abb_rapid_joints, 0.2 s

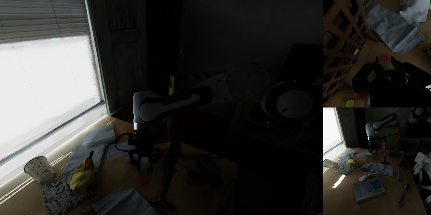R joints 4 62 25 -62 2 106 58, 635 319 67, -36 30 -88, 63 77 1, 51. Camera 292 589 668, 58 -61 -54, -72 -70 2
MoveAbsJ [3.8,61.6,25.0,-61.9,1.5,106.3,58.4], vmax, fine, tool0;
g_MoveTo 50.6;

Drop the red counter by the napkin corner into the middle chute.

MoveAbsJ [4.1,67.4,25.6,-55.7,3.9,104.7,60.3], vmax, fine, tool0;
g_MoveTo 50.4;
